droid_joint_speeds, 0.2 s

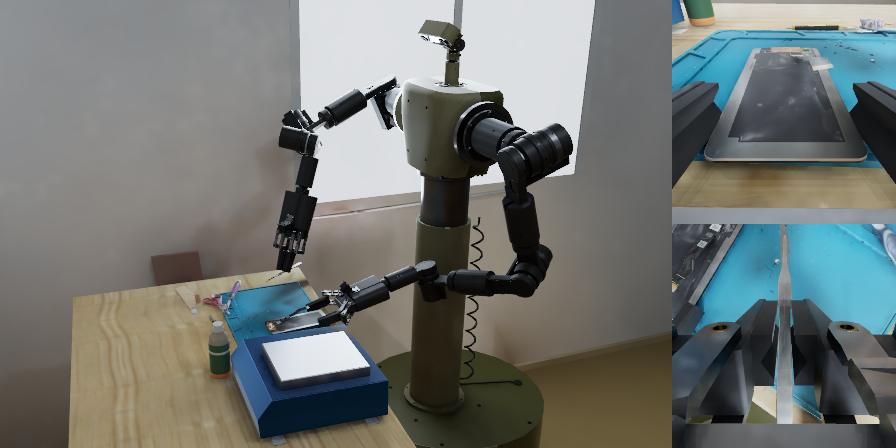R joints -25 97 29 -70 42 88 31, 483 6 108, 33 22 -92, 54 -84 -1, 8. L joints -69 -99 148 -80 105 61 -98, 448 145 17, 97 3 -24, 4 -100 0, 73. Camera 943 1679 859, -32 -88 -34, -94 34 0

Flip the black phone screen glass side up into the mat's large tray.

[0.05, 0.03, 0.04, 0.05, 0.07, 0.01, -0.14, 0.97, 0.06, 0.03, 0.02, -0.24, -0.11, -0.07, 0.24, 0.14]
